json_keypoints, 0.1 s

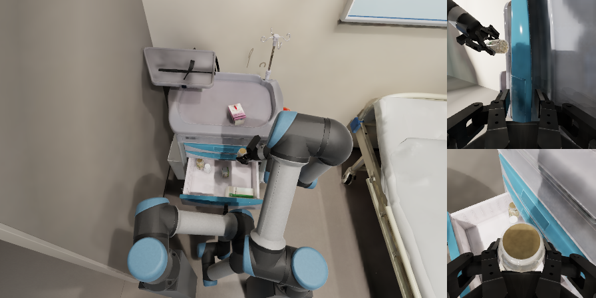R 576 -65 -49, 35 60 -72, 86 -50 0, 48. L 381 2 -307, 82 0 57, 57 0 -82, 34. Camera -119 31 1008, 57 0 -82, 4 -100 3
{"right": {"points": [533.9, -137.3, 37.8, 546.1, -48.2, -48.6, 605.1, -82.5, -48.7]}, "left": {"points": [283.1, 1.9, -375.4, 396.8, 1.8, -328.6, 365.8, 1.8, -284.4]}}

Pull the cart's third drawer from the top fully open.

{"right": {"points": [533.9, -137.5, 38.0, 563.4, -58.5, -48.5, 587.9, -72.7, -48.6]}, "left": {"points": [279.5, 3.2, -376.4, 393.2, 2.7, -329.6, 362.3, 2.6, -285.5]}}
